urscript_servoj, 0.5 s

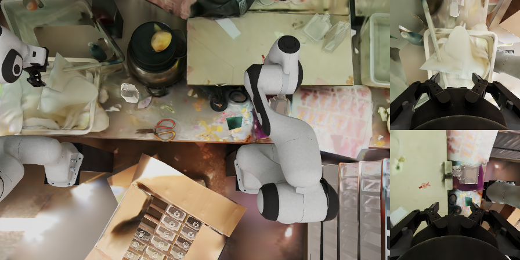R joints 0 -40 1 -154 -1 113 44, 327 -470 298, -1 -2 -100, -100 -4 1, 85. L joints -1 -39 -1 -153 -1 112 44, 325 465 293, -4 -1 -100, -100 -1 4, 85. Camera -89 -187 1456, 17 1 -99, 4 -100 0
servoj([0.0061, -0.7065, 0.0162, -2.6855, -0.0131, 1.9641, 0.7747]) # right
rq_move(0) # right
servoj([-0.0099, -0.6880, -0.0107, -2.6788, -0.0198, 1.9461, 0.7687]) # left
rq_move(0) # left

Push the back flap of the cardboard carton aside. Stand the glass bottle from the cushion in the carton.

servoj([0.0720, -0.4695, -0.1654, -2.5066, 0.0096, 1.8464, 0.3429]) # right
rq_move(25) # right
servoj([-0.1433, -0.7575, -0.1830, -2.6756, -0.1502, 1.8882, 0.6062]) # left
rq_move(80) # left
